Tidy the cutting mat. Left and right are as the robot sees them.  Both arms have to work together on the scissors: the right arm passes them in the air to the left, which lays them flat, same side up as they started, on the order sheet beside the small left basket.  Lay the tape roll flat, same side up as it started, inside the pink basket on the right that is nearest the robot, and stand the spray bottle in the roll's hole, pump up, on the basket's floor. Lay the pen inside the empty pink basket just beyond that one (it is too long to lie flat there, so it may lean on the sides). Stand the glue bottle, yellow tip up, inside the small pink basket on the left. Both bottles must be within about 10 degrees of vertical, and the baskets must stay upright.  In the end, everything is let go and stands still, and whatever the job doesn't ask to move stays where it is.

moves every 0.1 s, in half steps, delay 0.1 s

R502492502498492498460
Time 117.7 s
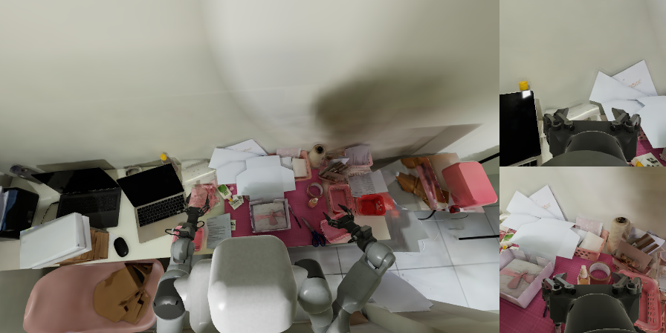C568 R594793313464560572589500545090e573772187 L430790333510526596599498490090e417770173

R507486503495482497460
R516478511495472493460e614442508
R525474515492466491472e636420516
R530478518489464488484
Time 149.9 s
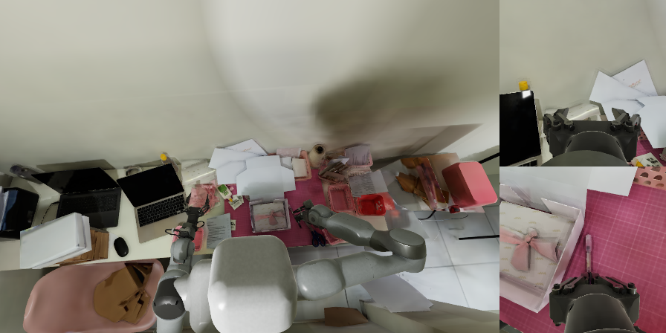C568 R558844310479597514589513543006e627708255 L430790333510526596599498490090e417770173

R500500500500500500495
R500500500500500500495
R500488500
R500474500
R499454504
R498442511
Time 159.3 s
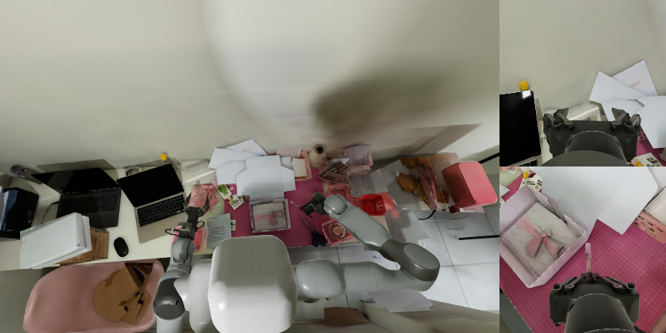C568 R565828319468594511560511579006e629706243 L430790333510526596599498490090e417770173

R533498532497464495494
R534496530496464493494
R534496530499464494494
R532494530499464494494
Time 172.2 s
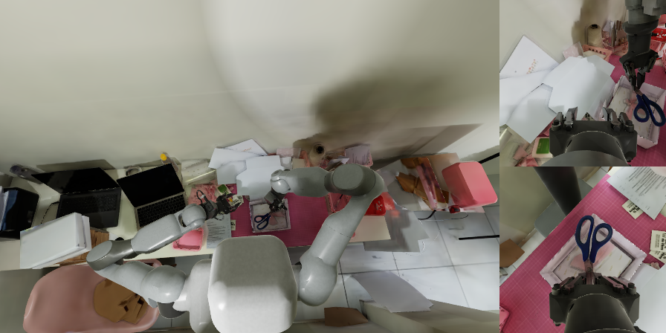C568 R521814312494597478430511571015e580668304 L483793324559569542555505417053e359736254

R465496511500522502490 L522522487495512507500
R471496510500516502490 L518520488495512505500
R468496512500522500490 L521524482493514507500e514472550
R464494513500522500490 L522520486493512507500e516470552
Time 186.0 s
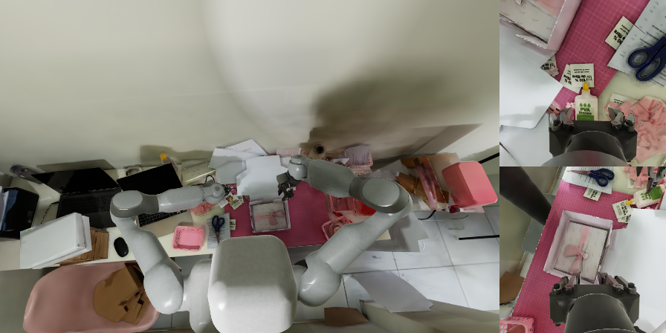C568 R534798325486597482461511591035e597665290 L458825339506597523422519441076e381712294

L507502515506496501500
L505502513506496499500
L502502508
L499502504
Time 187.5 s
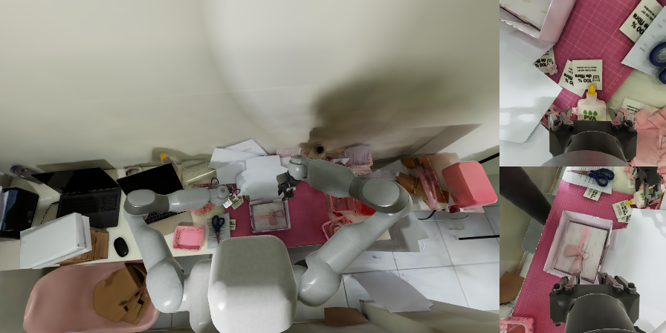C568 R534798325486597482461511591035e597665290 L461840344506596527422521441067e387721298

L493502505500498500479e495510495
L495502505500498500489
L495502505500498502489
L493502505500498502489
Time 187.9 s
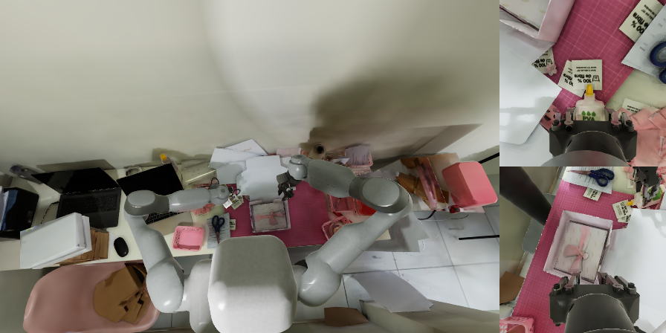C568 R534798325486597482461511591035e597665290 L461840344506596527422521441057e387721297

L483494495
L471486485
L471476477
L483464477
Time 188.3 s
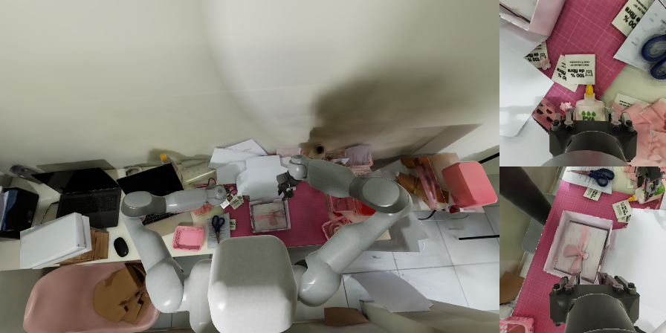C568 R534798325486597482461511591035e597665290 L456839343504596527423520439057e384720295

L493436483
L498416488
L509440496e478480484
L512476498e490500490
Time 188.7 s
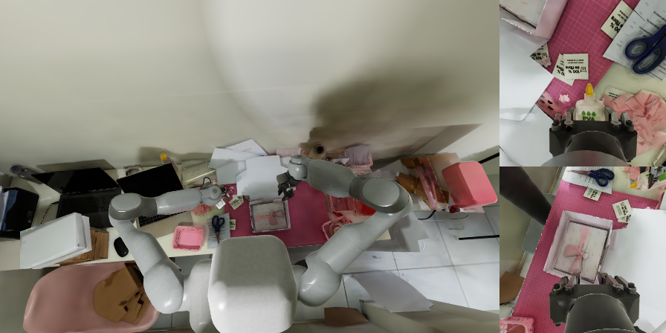C568 R534798325486597482461511591035e597665290 L452827341504596527423520439057e378714292

L508498490
L509498492
L507498493
L505498495
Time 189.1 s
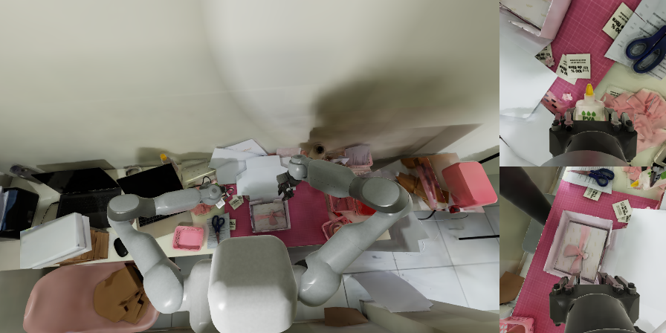C568 R534798325486597482461511591035e597665290 L453826341504596527423520440057e377714291

L504498499
hold
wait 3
L498496488503494493490
L494492479507486486490
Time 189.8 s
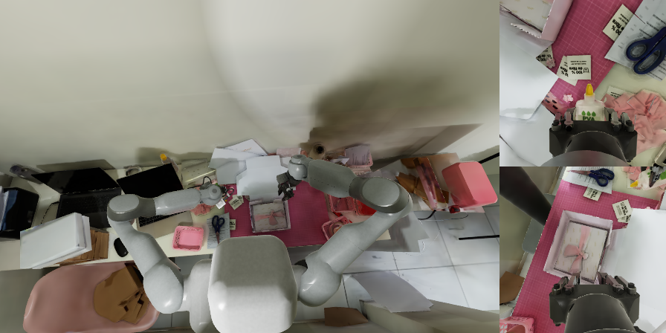C568 R534798325486597482461511591035e597665290 L453825340506596528424523439057e375714288

L489488465508480480490
L492484459509478476490
L489484457511478473490
L491484457511478473490e446526413
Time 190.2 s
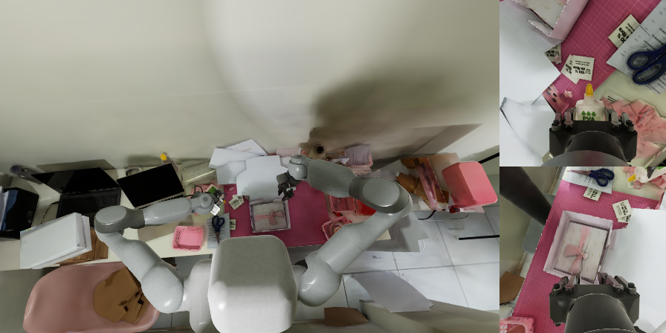C568 R534798325486597482461511591035e597665290 L450822334516591538440540431057e365717276

L489484457509476476490e452526410
L490482459511476475490
L490482459511476475490
L488484458509476476490
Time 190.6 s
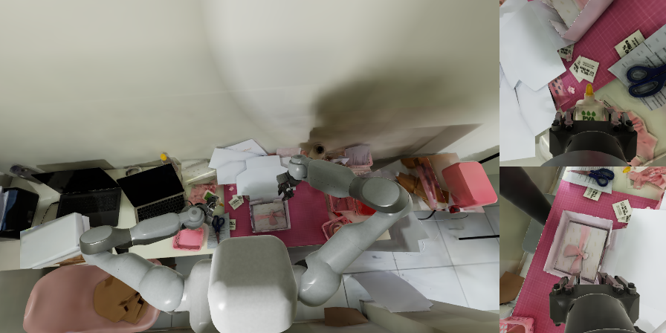C568 R534798325486597482461511591035e597665290 L447818327524583550462555426057e356720258

L488484460511476473490
L484484460511476475490
L484486458509476476490
L486484462511476475490
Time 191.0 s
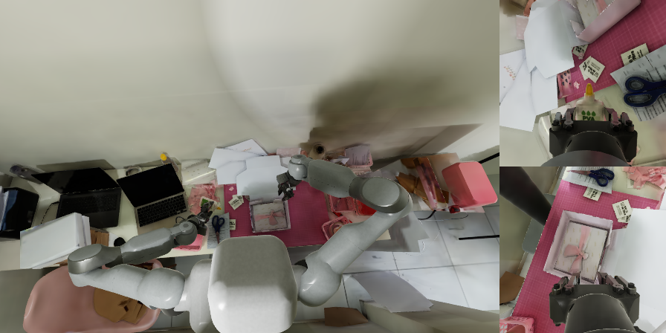C568 R534798325486597482461511591035e597665290 L444814320528573562488567427057e351719242

L482486461509476476490
L482488461509476476490
L482488463511476475490
L484490458509478476490
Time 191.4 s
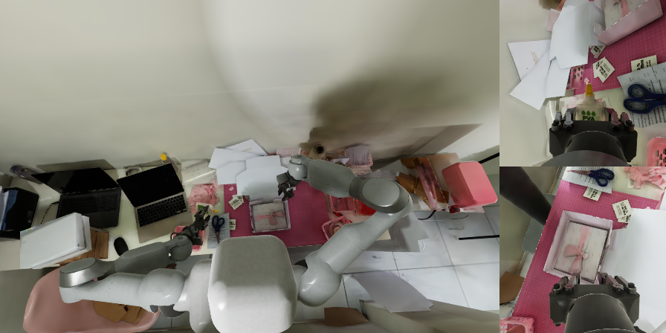C568 R534798325486597482461511591035e597665290 L440811315528562573511574433057e350717233

L480492459507476476490
L480490463509476476490
L480490461509476476490
L476494462509476476490
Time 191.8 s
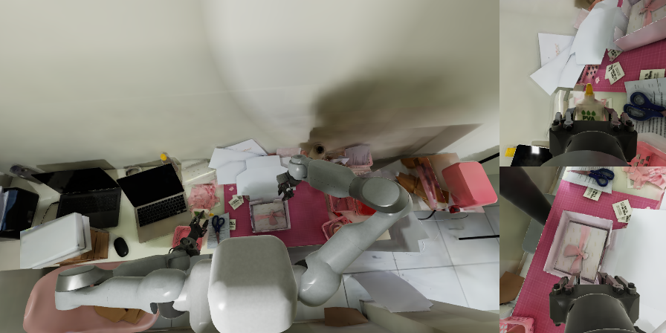C568 R534798325486597482461511591035e597665290 L436806307524548584539574446057e349716228

L474496462510476478490
L471500465508476478490
L473502465508476478490
L471500465510476480490
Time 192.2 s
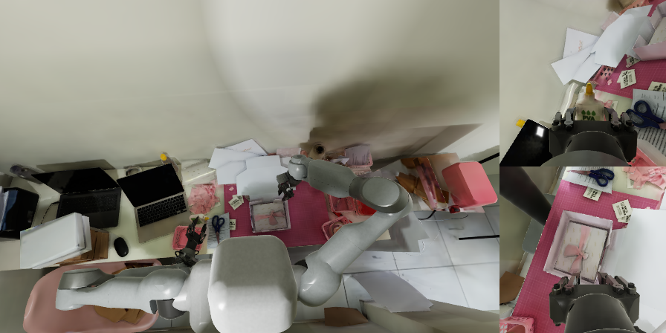C568 R534798325486597482461511591035e597665290 L431802301516536592561569462057e350718227

L471502465510476478490e507532493
L469504465510476478490e508534488
L469500467510476478490
L471502467510476478490
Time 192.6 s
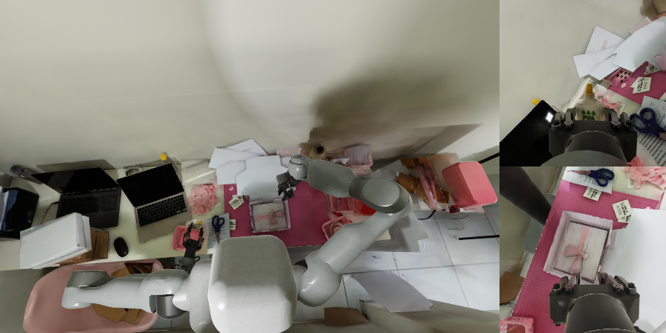C568 R534798325486597482461511591035e597665290 L427801295506528596577560478057e351724226

L471502469510476480490
L471506467510476480490
L465504468510474478490
L461506467510472478490
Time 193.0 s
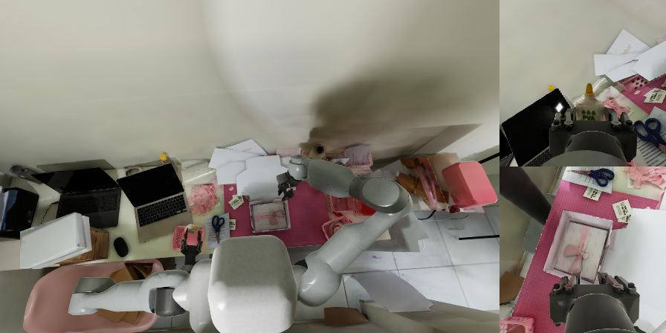C568 R534798325486597482461511591035e597665290 L422799289494519598589545497057e353731218

L461510467510474480490
L463514467510474480490
L466522470510474480490e543526408
L466526472510474480490
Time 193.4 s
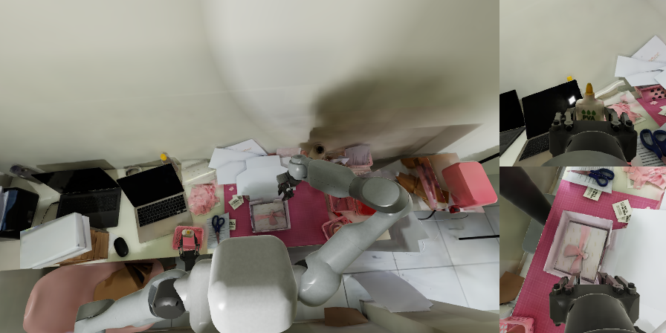C568 R534798325486597482461511591035e597665290 L416800283478513597595527518057e360736199

L469534478510474480490
L478538484510476480490e557540436
L488528490506486489490e546522446
L488526492505488493490
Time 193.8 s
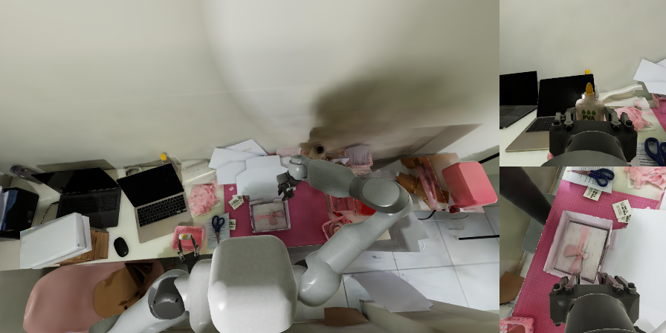C568 R534798325486597482461511591035e597665290 L412806280463511592593509536057e371743184

L491526494506486489490
L495524495504488491490e548520456
L496520499502494498490e546510452
L491522494
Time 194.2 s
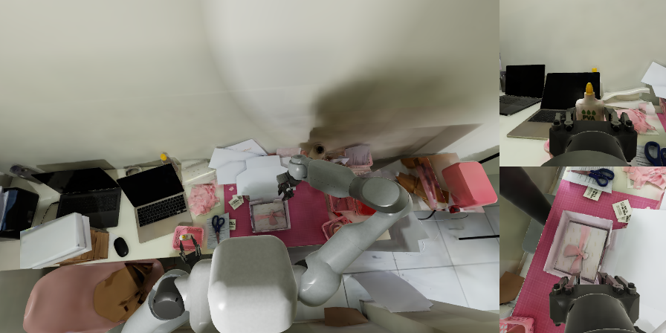C568 R534798325486597482461511591035e597665290 L412809280458510590591501542057e378747178

L493522495
L497520496e533500469
L498518498e541500459
L492518491
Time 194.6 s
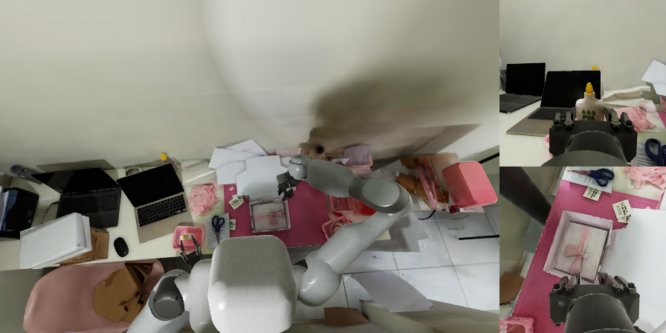C568 R534798325486597482461511591035e597665290 L412811280457510590590501543057e383748173

L493512493
L497508496e510498490
L497508496e510498490
L497508495
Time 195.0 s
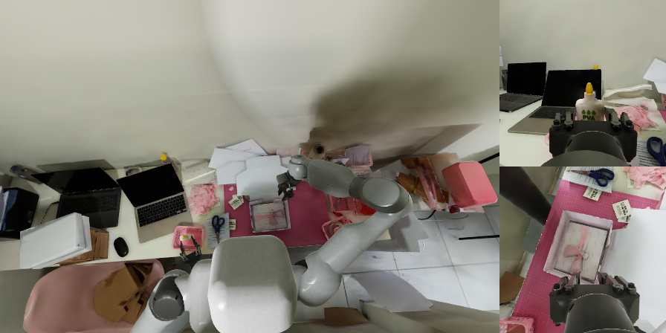C568 R534798325486597482461511591035e597665290 L411812280457510590590501543057e386747170

L497508495
L500504498
hold
hold
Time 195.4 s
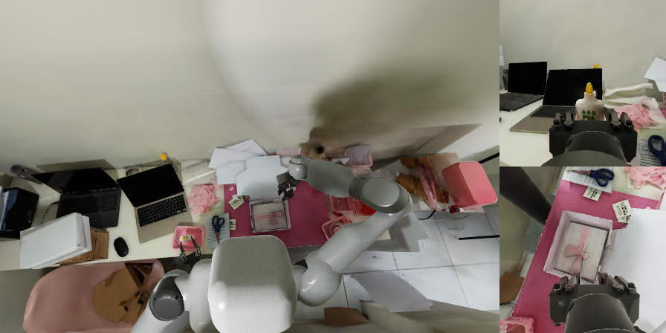C568 R534798325486597482461511591035e597665290 L411813279457510590590502543057e387748169

hold
L501518494
L500532490
L500534492e533510481
L502526498e537508478
L495518497
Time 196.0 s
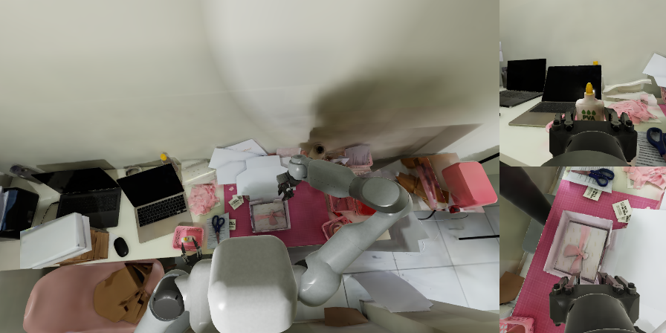C568 R534798325486597482461511591035e597665290 L411818278457510590590502543057e390749167

L496512499
L498504500500500498522
L498500502502500498522e514498489
L501496504502500500517e518498486
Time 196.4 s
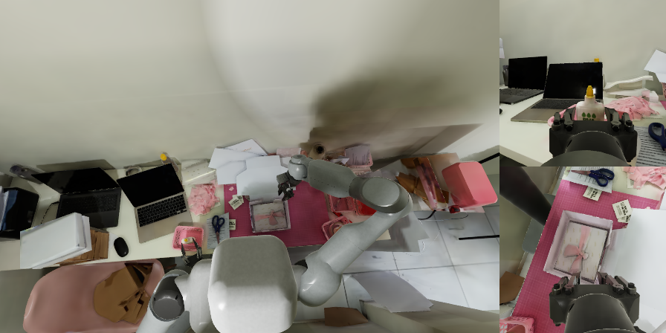C568 R534798325486597482461511591035e597665290 L411820278458510590590501543074e393750166

L498498498500498500505
L502488487
L508476478
L512460467
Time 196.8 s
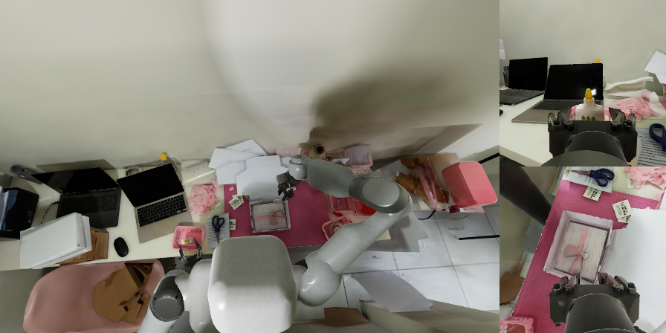C568 R534798325486597482461511591035e597665290 L411820276457510590590502543078e394748164

L511450465
L508442468e513446461
L507438474e515442460
L504428487
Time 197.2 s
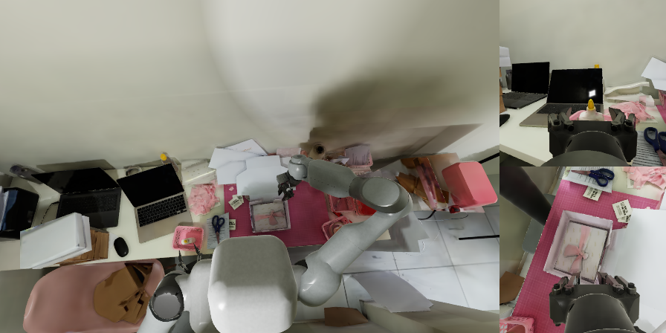C568 R534798325486597482461511591035e597665290 L413809267457511590590502543078e394738158

L500422498
L499446504
L499476506e510484488
L499490506e513494491
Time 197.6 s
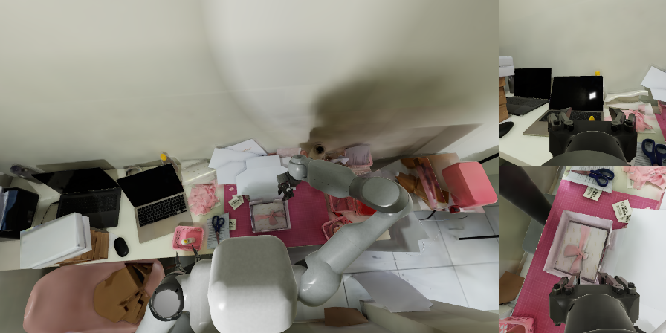C568 R534798325486597482461511591035e597665290 L413800267457511590590502543078e393731156

L498492502
L499492504
L499494504
L498494502
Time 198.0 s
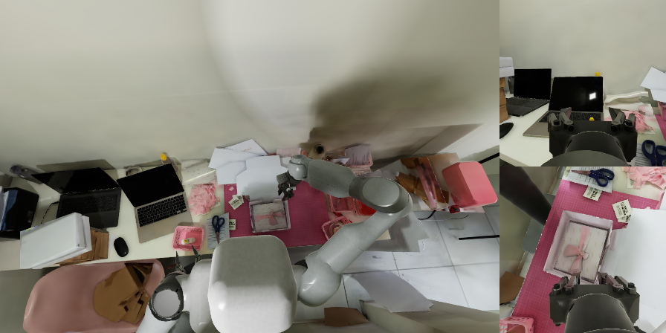C568 R534798325486597482461511591035e597665290 L413800267457510590590502543078e394731155

hold
hold
hold
hold
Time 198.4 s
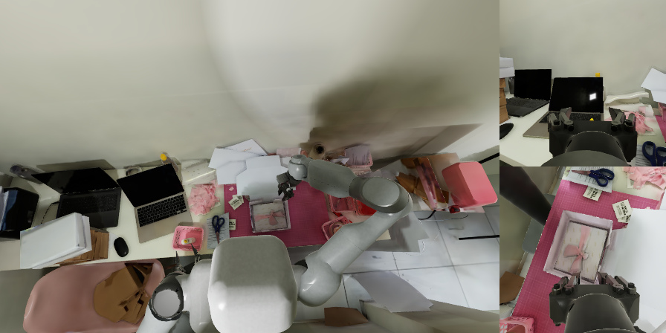C568 R534798325486597482461511591035e597665290 L413799267457510590590501543078e394730155

hold
hold
hold
hold
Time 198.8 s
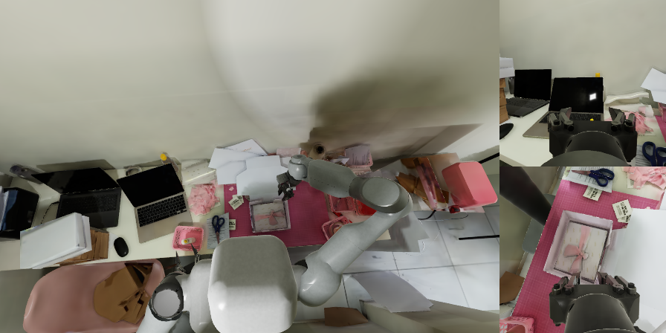C568 R534798325486597482461511591035e597665290 L413799267457510590590501543078e394730155

hold
hold
hold
hold
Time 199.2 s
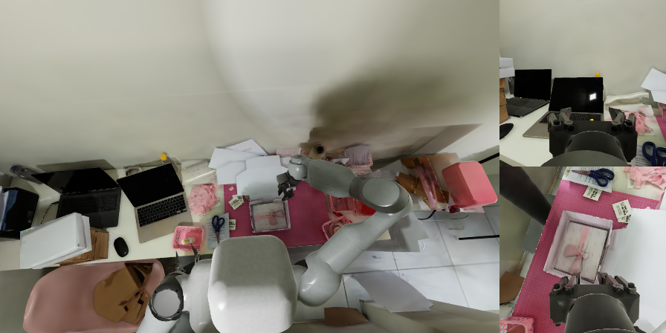C568 R534798325486597482461511591035e597665290 L413799267457510590590501543078e394730155

hold
hold
hold
hold
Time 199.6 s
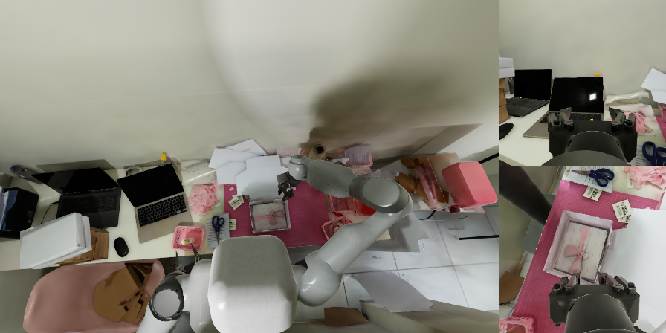C568 R534798325486597482461511591035e597665290 L413799267457510590590501543078e394730155

done
